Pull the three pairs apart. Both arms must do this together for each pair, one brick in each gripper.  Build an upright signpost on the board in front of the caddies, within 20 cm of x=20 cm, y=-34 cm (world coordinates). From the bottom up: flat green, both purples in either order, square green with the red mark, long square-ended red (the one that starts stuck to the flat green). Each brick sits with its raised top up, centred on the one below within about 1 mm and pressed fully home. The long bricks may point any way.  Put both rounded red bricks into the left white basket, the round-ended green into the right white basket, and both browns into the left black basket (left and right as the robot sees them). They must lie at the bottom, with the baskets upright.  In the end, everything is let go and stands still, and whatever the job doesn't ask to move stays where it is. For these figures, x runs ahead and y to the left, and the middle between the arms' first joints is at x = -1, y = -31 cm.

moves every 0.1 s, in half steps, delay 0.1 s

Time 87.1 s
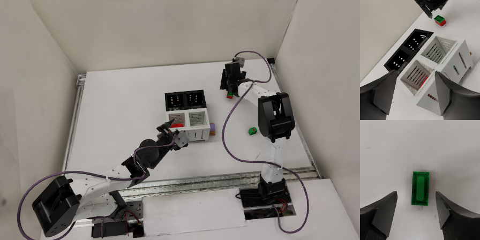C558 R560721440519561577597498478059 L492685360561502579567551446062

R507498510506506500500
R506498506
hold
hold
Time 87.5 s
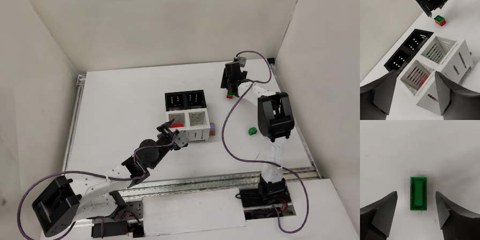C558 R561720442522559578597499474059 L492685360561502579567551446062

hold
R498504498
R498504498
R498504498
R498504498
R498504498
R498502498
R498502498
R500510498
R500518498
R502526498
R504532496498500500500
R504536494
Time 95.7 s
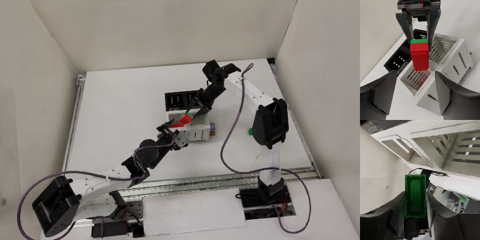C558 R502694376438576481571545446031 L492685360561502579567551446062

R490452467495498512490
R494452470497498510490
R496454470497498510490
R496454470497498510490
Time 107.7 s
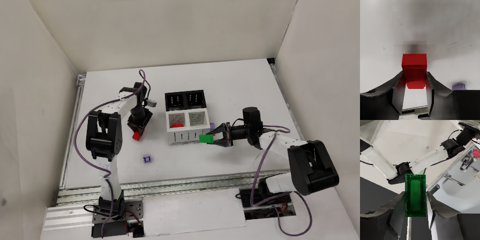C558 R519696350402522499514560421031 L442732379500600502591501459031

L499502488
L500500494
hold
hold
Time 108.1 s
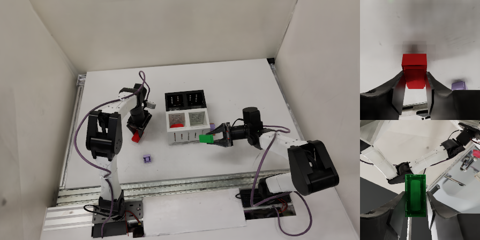C558 R519696350402522499514560421031 L442733377499600498592500460031

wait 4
L502504504
L502508504
L502514504
L502518504
L502520506500500500490
L503522510
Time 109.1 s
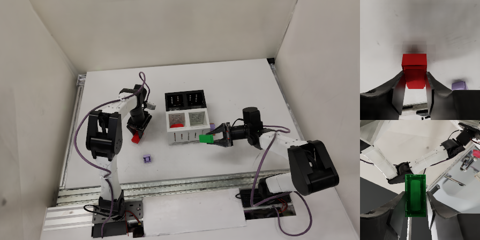C558 R519696350402522499514560421031 L442734376499600497592500460031

L503522510
L503522510
L503520510
L503522510
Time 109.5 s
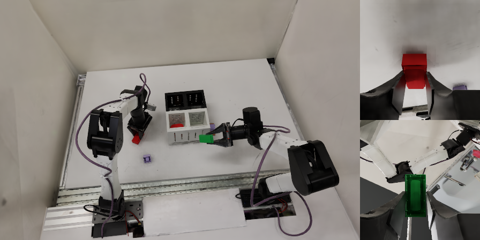C558 R519696350402522499514560421031 L442736376498600496592500460031

L504518508
L504518508
L504518508
L504518508
L504518508
L504518508
L504518508
L504518508
L504518508
L504518508
L502518508
L502518508
L502518508
L502508504500500500517
L500500500500500500517
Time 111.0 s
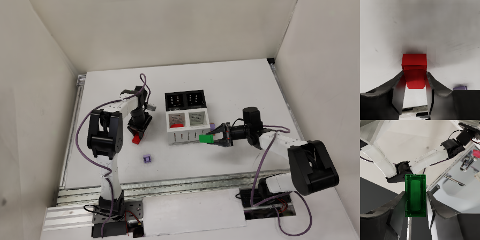C558 R519696350402522499514560421031 L442737376498600497592500460032

L500500500500500500515
L500490498
L500466500
L500446500
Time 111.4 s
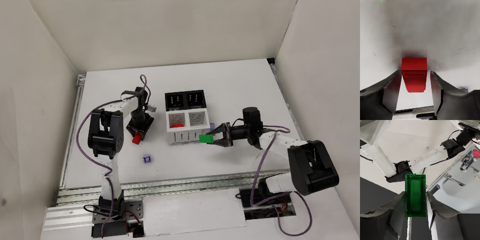C558 R519696350402522499514560421031 L442738376498600496592500460047

L500434502
L502420506
L501420510506500498500
L502424508506500498500
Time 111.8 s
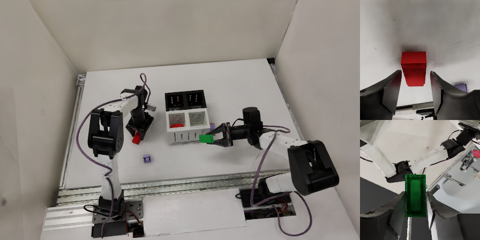C558 R519696350402522499514560421031 L442735376498600494592499460047

L513408487513498487506
L524388471519494475507
L541376454528490462513
L555378441533486454508
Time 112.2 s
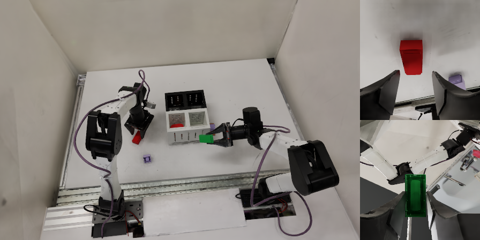C558 R519696350402522499514560421031 L443728374502600497592497460054

L572394438531486448513
L587408445531486446508
L597418455529486448514
L602422462529488450508
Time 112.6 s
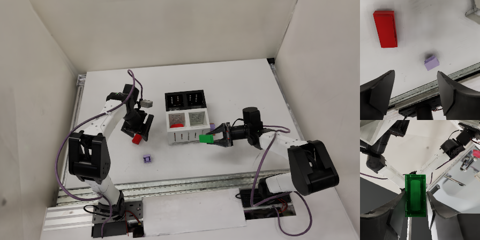C558 R519696350402522499514560421031 L449715363521597510593483466069

L598428471527490453506
L598430475527490455508
L597430477524490457508
L602428476524490457506
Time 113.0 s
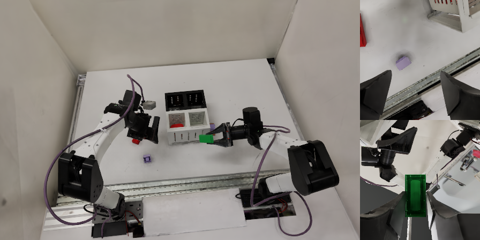C558 R519696350402522499514560421031 L461709357537590522590471468081

L579438486520492465500
L579438488520492467500
L581438488520492467500
L595436479522492465500
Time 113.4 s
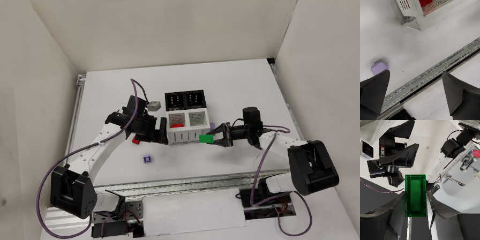C558 R519696350402522499514560421031 L472704353547583529587461469084

L577438484522492469500
L576434494524490469500
L576434498524486469500
L588434495524486467500
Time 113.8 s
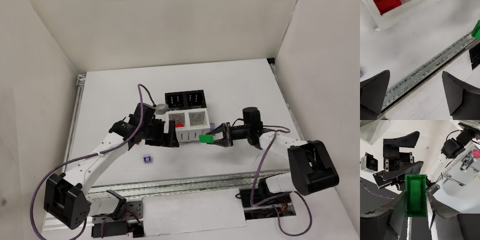C558 R519696350402522499514560421031 L483700348556576534583454468084

L574440494522490471500
L574432500522488469500
L572432504522486469500
L576432500522488469500
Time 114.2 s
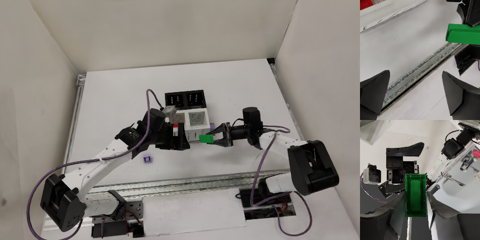C558 R519696350402522499514560421031 L494697345561569539579449468084

L574434496522490471500
L550438507519490475500
L543448516517490479500
L537458520513492481500
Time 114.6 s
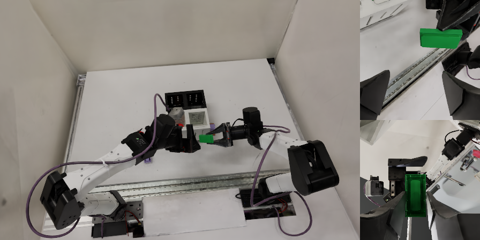C558 R519696350402522499514560421031 L503693343565562544576444466084

L539466518513494483500
L539472514511496485500
L535472514511496487500
L533470512511496487500
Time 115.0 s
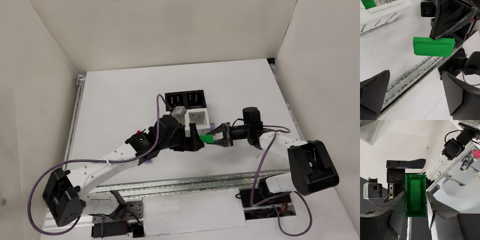C558 R519696350402522499514560421031 L507693344566559546575442467084

L531468512511498487500
L531466512511498487500
L527466512511498487500
L524464509511498489500
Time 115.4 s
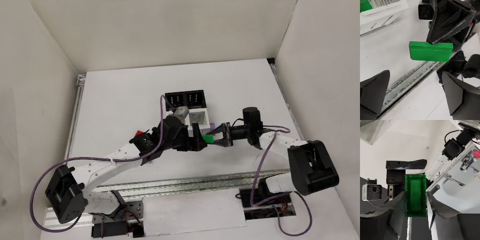C558 R519696350402522499514560421031 L510694345566558547575442467084

L520462507511498489500
L516462507509500488500
L514462507509500488500
L514462507509500488500
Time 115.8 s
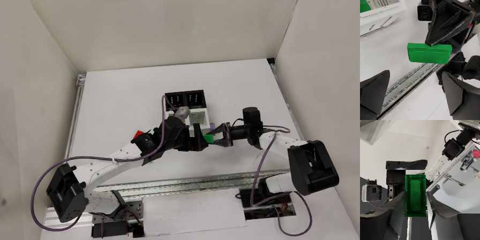C558 R519696350402522499514560421031 L510694345566557548574442467084

L514464507509500490500
L510468505507500490500
L508472502506500492500
L506476502504500494500
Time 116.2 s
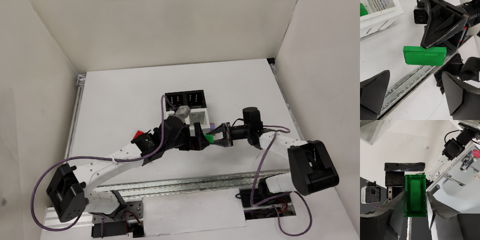C558 R519696350402522499514560421031 L512692346568555549573441466084

L504478502
L502482502
L500486500
L498494498
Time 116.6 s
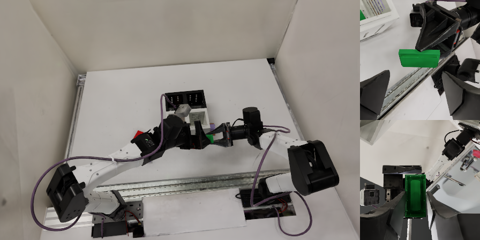C558 R519696350402522499514560421031 L513690346569553550572440465084

hold
hold
L498504500
L498504500
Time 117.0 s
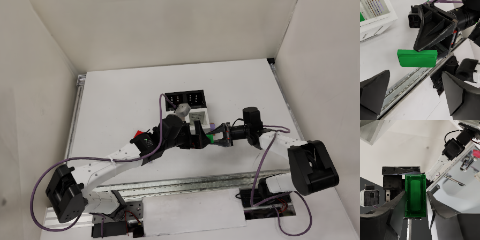C558 R519696350402522499514560421031 L512689346569552550571439465084

L498504500
L498504500
L498504500
L498504500
L498504500
L498504500
L506506502500500498500
L512506507500502496500
L517508511502502494500
L521512515502502494500
L523518517
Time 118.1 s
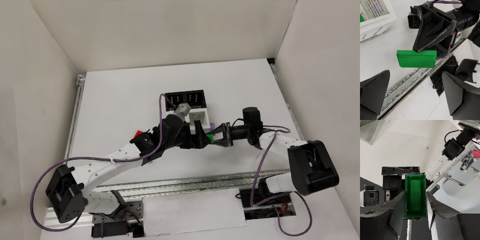C558 R519696350402522499514560421031 L513688347570551551571439464084

L523522517
L519522513
L519518513
L521514513
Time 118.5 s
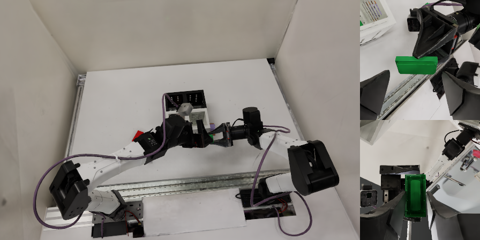C558 R519696350402522499514560421031 L515690348570551551571439464084

L521514513
L517510511
L514504509
L512500507
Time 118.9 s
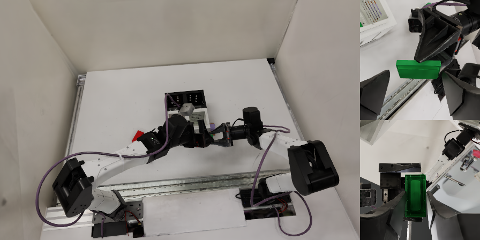C558 R519696350402522499514560421031 L516692349569551551571439464084

L512500507
L510500507
L510502505
L506502502
